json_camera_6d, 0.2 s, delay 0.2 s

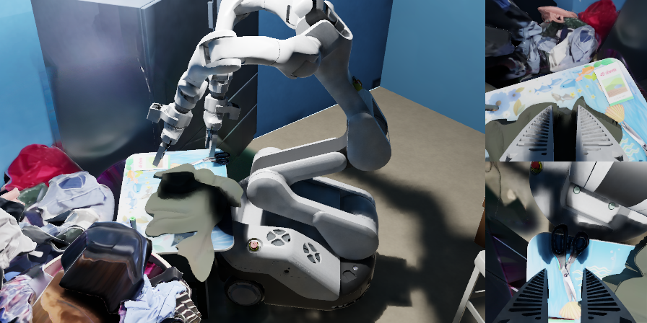R -132 -49 2212, -16 84 52, 24 55 -80, 63. L -301 -10 1971, -41 70 59, 22 -55 81, 42. Base. Camera 1263, 0 -83 -56
{"right": {"position": [-0.132, -0.049, 2.212], "rotation": [0.957, 0.000, 0.290, 0.242, 0.547, -0.801], "gripper": 0.063}, "left": {"position": [-0.301, -0.010, 1.971], "rotation": [-0.888, -0.455, -0.070, 0.217, -0.550, 0.807], "gripper": 0.042}, "base": [0.000, 0.000, 0.000]}

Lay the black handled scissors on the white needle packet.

{"right": {"position": [-0.134, -0.030, 2.225], "rotation": [0.960, -0.006, 0.281, 0.238, 0.552, -0.799], "gripper": 0.064}, "left": {"position": [-0.301, -0.011, 1.971], "rotation": [-0.888, -0.455, -0.070, 0.217, -0.550, 0.807], "gripper": 0.042}, "base": [0.000, 0.000, 0.000]}
